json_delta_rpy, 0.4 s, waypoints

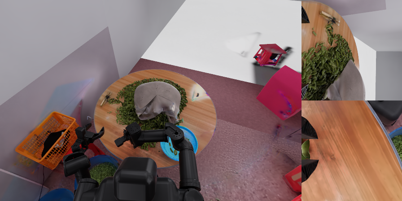R 417 91 29, 0 0 -100, 81 58 0, 37. L 475 332 228, 93 -25 -25, -26 -96 -1, 94. Camera -78 -67 1147, 65 2 -76, 2 -100 -1

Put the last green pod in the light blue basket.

{"right": {"position": {"x": 0.9, "y": -6.2, "z": 36.0}, "rotation": {"roll": -0.1, "pitch": -0.4, "yaw": 0.1}, "grip": 0.36}}
